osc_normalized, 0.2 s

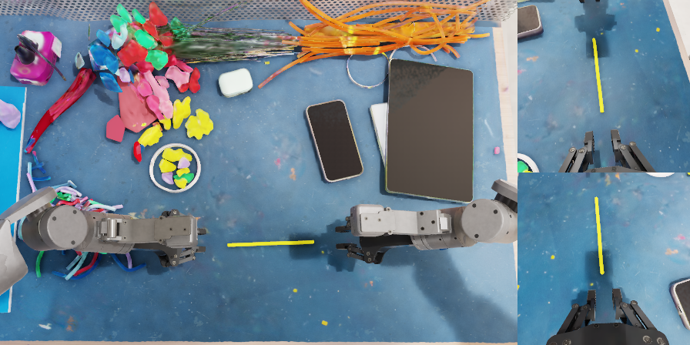R 269 -96 66, -5 70 -71, 100 7 0, 20. L 251 143 67, 4 -69 -72, -100 -7 0, 21. Camera 168 38 1018, 21 1 -98, 6 -100 0

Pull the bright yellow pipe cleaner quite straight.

done
